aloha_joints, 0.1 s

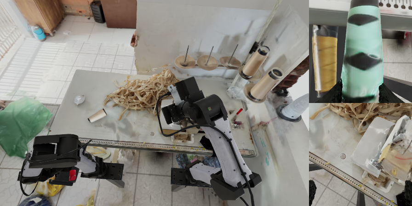R joints 31 71 98 -87 1 1, 210 -103 316, 43 25 -87, 50 -87 0, 94. L joints 104 91 39 -55 31 106, 47 407 13, 57 -11 -82, 0 -99 14, 32. Camera -138 -25 926, 53 1 -85, 7 -100 3
[1.817, 1.590, 0.687, -0.955, 0.548, 1.846, 0.34, 0.548, 1.232, 1.702, -1.514, 0.016, 0.017, 1.00]

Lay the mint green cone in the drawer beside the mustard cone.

[1.841, 1.672, 0.741, -0.937, 0.505, 1.861, 0.00, 0.548, 1.232, 1.702, -1.514, 0.016, 0.017, 1.00]
